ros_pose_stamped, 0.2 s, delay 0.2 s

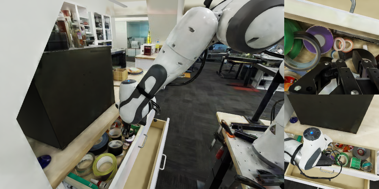R 649 22 -56, 6 0 -100, -21 98 -2, 22. Camera 420 471 469, 27 -85 -45, -95 -32 3
pose: {position: {x: 0.6488, y: 0.0220, z: -0.0565}, orientation: {x: -0.103, y: 0.994, z: -0.006, w: 0.031}}
gripper: {position: 0.0218}

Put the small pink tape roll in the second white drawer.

pose: {position: {x: 0.6494, y: 0.0227, z: -0.0722}, orientation: {x: -0.103, y: 0.994, z: -0.007, w: 0.035}}
gripper: {position: 0.0220}
